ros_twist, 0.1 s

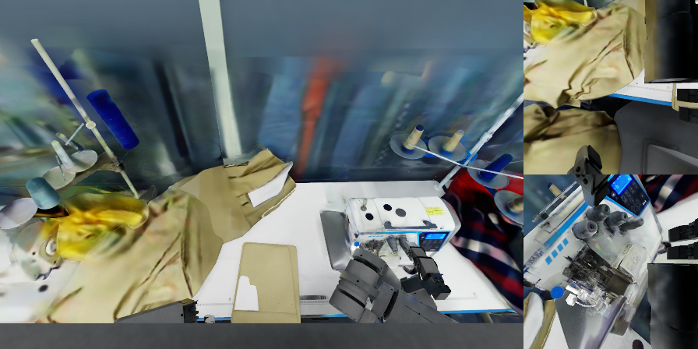R 303 -409 151, 97 -13 -23, 21 -12 97, 115, tips -104 -18 160, -175 -140 145, -154 -164 147, -51 -80 43, -35 -101 41. L 94 233 151, 17 51 -85, 86 -49 -12, 139, tips -106 18 159, -183 167 132, -160 190 133, -47 83 40, -29 104 40. Base. Camera 33 1 852, 65 0 -76, 0 -100 0

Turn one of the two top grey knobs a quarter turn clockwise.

right_twist: {linear: {x: -0.006, y: -0.006, z: -0.013}, angular: {x: -0.03, y: -0.05, z: -0.07}}
right_gripper: {position: 0.114}
right_thumb: {thumb_x: 0.016, thumb_y: 0.019, thumb_z: 0.005}
right_index: {index_x: 0.000, index_y: 0.000, index_z: 0.000}
right_middle: {middle_x: 0.000, middle_y: 0.000, middle_z: 0.000}
right_ring: {ring_x: 0.000, ring_y: 0.000, ring_z: 0.000}
right_little: {little_x: 0.000, little_y: 0.000, little_z: 0.000}
left_twist: {linear: {x: 0.000, y: 0.000, z: 0.000}, angular: {x: 0.00, y: 0.00, z: 0.00}}
left_gripper: {position: 0.138}
left_thumb: {thumb_x: 0.000, thumb_y: 0.000, thumb_z: 0.000}
left_index: {index_x: 0.000, index_y: 0.000, index_z: 0.000}
left_middle: {middle_x: 0.000, middle_y: 0.000, middle_z: 0.000}
left_ring: {ring_x: 0.000, ring_y: 0.000, ring_z: 0.000}
left_little: {little_x: 0.000, little_y: 0.000, little_z: 0.000}
cmd_vel: {linear: {x: 0.000, y: 0.000}, angular: {z: 0.00}}
